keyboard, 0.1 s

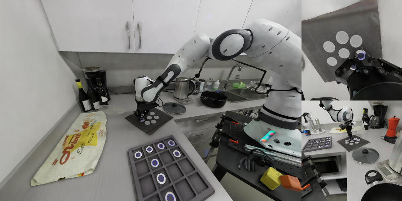R -59 481 607, 0 100 0, -85 0 -53, 35. Camera 498, 1 46 89, 100 -2 0

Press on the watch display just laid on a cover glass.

> z13
